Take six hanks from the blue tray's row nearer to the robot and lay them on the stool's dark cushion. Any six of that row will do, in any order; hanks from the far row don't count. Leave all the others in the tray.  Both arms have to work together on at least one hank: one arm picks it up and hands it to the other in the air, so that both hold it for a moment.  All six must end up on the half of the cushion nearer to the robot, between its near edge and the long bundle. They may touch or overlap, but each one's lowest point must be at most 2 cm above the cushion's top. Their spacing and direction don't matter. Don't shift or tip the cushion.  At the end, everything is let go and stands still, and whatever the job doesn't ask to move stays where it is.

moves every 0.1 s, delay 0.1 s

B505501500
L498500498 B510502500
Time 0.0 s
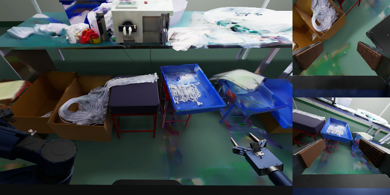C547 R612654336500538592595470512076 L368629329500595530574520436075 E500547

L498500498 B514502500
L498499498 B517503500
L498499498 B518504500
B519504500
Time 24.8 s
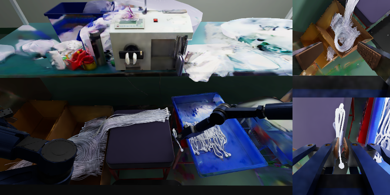C547 R552709354464592516592532521010 L376629327500595530575520436075 E500547

R424507489500498503490
R431504487500498502490
R439502486500498502490
R450500487500498502490
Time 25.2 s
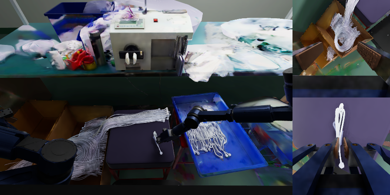C547 R522712350461591515591536523010 L376629327500595530575520436075 E500547

R464500489
R480499493
R492499497
hold
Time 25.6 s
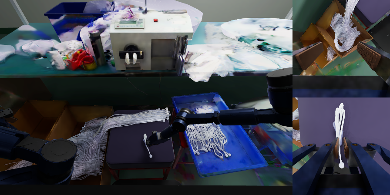C547 R509711346459590514590537524010 L376629327500595530575520436075 E500547

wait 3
R500505500499500501490
R499510500
R499509500
R499506499
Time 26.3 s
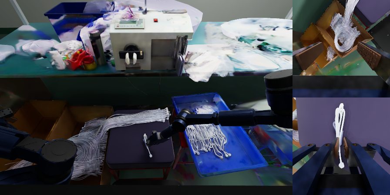C547 R509714348459590514590537524010 L376629327500595530575520436075 E500547

R500503499500500501514
R500501500500500501512
R500501500500500500510
hold
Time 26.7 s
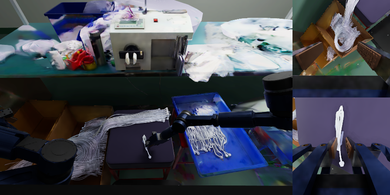C547 R509715347458590514589538524020 L376629327500595530575520436075 E500547

hold
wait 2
R500492500
R500485500
R506476502501501497511
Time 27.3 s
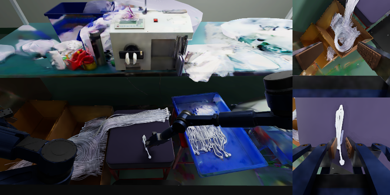C547 R509713347458590513589538524020 L376629327500595530575520436075 E500547

R511469503501502495511
R513465503501501495508
R518466505502501494500
R520466505502502494500
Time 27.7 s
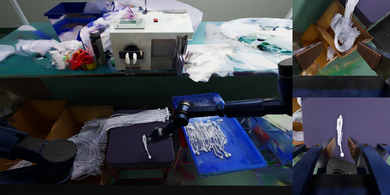C547 R514700347465592515592531521030 L376629327500595530575520436075 E500547

R521466505502502494500
R523466506502502494500
R524466506502502495500
R525467506502502495500
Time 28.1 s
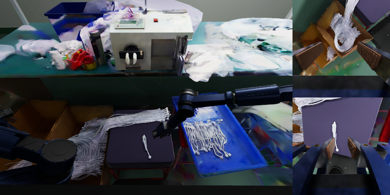C547 R524686348474595518596522519031 L376629327500595530575520436075 E500547

R527466505501503494500
R515480504501502497500
R503495502
hold
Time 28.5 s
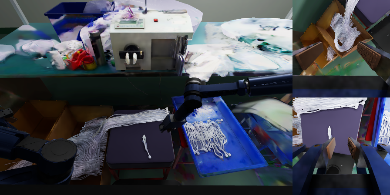C547 R532675350481596521597516517031 L376629327500595530575520436075 E500547

hold
hold
R502502501
R510510504498500500500
R521520507496500501500
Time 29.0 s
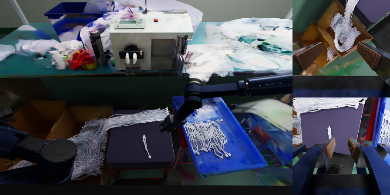C547 R533676350480596520597516517031 L376629327500595530575520436075 E500547

R532529510496501501500
R545536513496502501500
R556542515497502501500
R569546515498503500500
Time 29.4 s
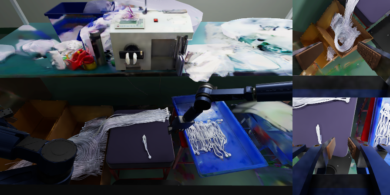C547 R551691356478596515597519516031 L376629327500595530575520436075 E500547

R583548515499504499500
R592547513501504497500
R602544509502504495500
R605538504503502494500
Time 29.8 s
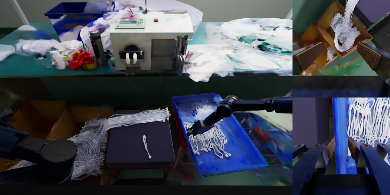C547 R589711362482597517598516513031 L376629327500595530575520436075 E500547

R604532499504502492500
R598525496503502491500
R585517494502501492500
R564511494502501494500
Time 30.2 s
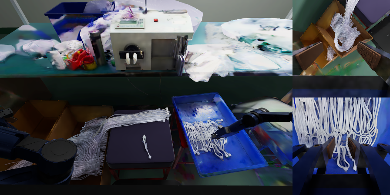C547 R626721363493597522599505512031 L376629327500595530575520436075 E500547

R539506495501501496500
R513502497
R503500500
hold
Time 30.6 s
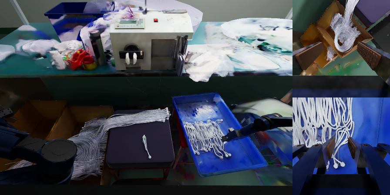C547 R640724360498597523599500511031 L376629327500595530575520436075 E500547

hold
hold
R499506500
R499512500501499500500
R497514499
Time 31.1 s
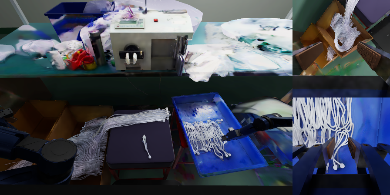C547 R640725362498597524599500512031 L376629327500595530575520436075 E500547

R498512498
R499509499
R500506500
R499505499
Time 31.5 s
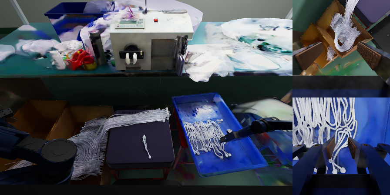C547 R640729362497597525599500512031 L376629327500595530575520436075 E500547

R499503499500499500469
R500501500500499500469
R500500500500500500481
R500500500500500500490
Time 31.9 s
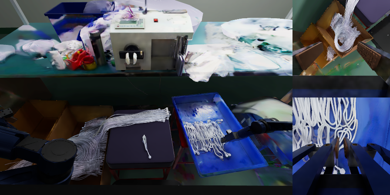C547 R640730361497597525599500513010 L376629327500595530575520436075 E500547

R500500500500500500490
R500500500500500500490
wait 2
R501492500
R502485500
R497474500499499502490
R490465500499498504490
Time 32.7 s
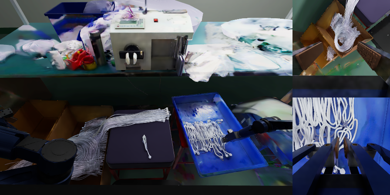C547 R639726360496597524599501513009 L376629327500595530575520436075 E500547

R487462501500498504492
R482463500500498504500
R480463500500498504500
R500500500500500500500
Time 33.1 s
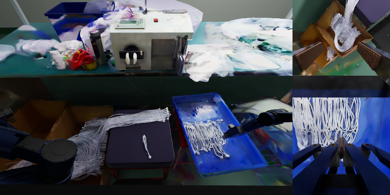C547 R632710360489597523598507517000 L376629327500595530575520436075 E500547

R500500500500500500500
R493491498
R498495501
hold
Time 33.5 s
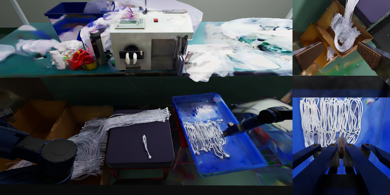C547 R630708360488597523598508517000 L376629327500595530575520436075 E500547

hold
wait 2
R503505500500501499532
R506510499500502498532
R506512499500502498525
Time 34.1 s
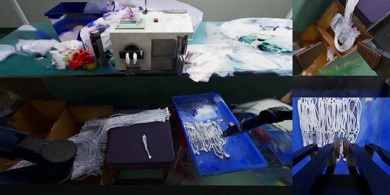C547 R631709360490597523599507516015 L376629327500595530575520436075 E500547

R506511499500502499507
R505510499500502499500
R505509499
R504508499500501499500
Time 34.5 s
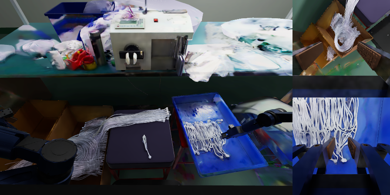C547 R634714360492597523599505513030 L376629327500595530575520436075 E500547

R504507499500502499500
R503507499501501499500
R503506499501501499500
R503506499
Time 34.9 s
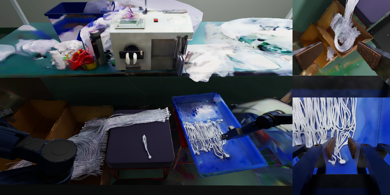C547 R636717360494597524599503510030 L376629327500595530575520436075 E500547

R503505500500501499500
R502505499
R501504500
R502503500500501499500
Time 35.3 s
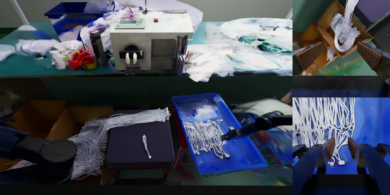C547 R637719360496597525600502509030 L376629327500595530575520436075 E500547

R502503499
R501503500
R501503500
R501502500500501500500
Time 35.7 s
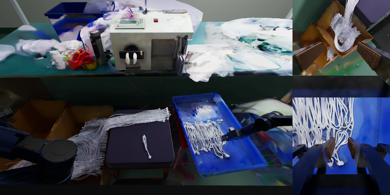C547 R638720360497597525600501509030 L376629327500595530575520436075 E500547

R501502500
R501502500
R501502499
R502502499500501499500
